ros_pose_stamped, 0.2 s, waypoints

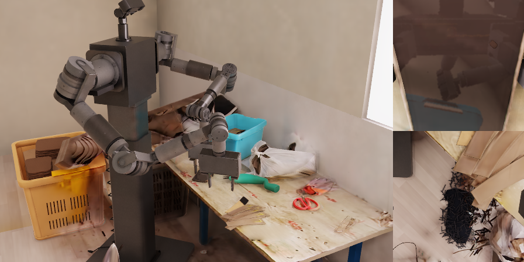R 524 -243 160, -1 26 -97, 100 4 0, 80. L 326 131 17, 0 0 -100, -100 -1 0, 80. Camera 947 -1675 927, -32 88 -34, 94 34 0
right_pose: {position: {x: 0.5237, y: -0.2435, z: 0.1602}, orientation: {x: -0.689, y: -0.713, z: -0.088, w: 0.095}}
right_gripper: {position: 0.0800}
left_pose: {position: {x: 0.3258, y: 0.1314, z: 0.0172}, orientation: {x: 0.711, y: -0.703, z: -0.002, w: 0.001}}
left_gripper: {position: 0.0800}

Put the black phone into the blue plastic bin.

right_pose: {position: {x: 0.5238, y: -0.2436, z: 0.1602}, orientation: {x: -0.689, y: -0.713, z: -0.088, w: 0.095}}
left_pose: {position: {x: 0.3249, y: 0.1304, z: 0.0144}, orientation: {x: 0.710, y: -0.704, z: -0.003, w: 0.001}}
left_gripper: {position: 0.0794}
